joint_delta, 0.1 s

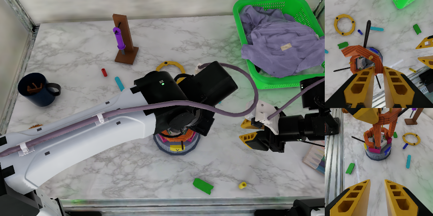R joints 4 64 41 -47 -45 -65, 211 -176 126, 20 71 -67, 96 -27 1, 26. L joints -60 103 94 -56 -13 -28, 243 -54 170, 38 -25 -89, -51 -86 2, 15. Camera -4 8 696, 45 4 -89, -1 -100 -5

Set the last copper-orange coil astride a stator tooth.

R500500500500500500499 L502497482504501502485
